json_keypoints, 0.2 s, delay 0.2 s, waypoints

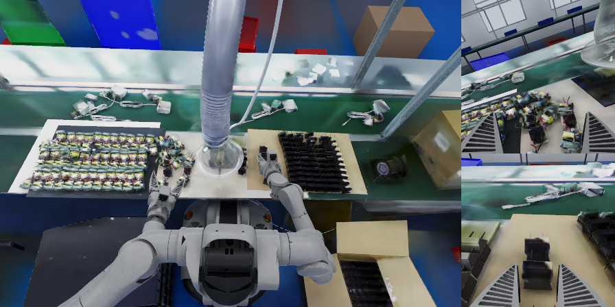R 587 -185 27, 82 6 -57, 7 -100 0, 55. L 365 263 184, 93 1 -36, -11 -95 -30, 119. Camera -191 9 1245, 54 -1 -84, 1 -100 2
{"right": {"points": [489.1, -191.9, 95.3, 584.8, -147.6, 26.9, 589.8, -222.2, 26.6]}, "left": {"points": [252.8, 262.4, 227.8, 357.0, 197.6, 163.4, 372.0, 329.3, 204.7]}}

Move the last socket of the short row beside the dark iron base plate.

{"right": {"points": [474.2, -195.6, 135.9, 570.0, -151.4, 67.3, 575.0, -227.2, 67.5]}}
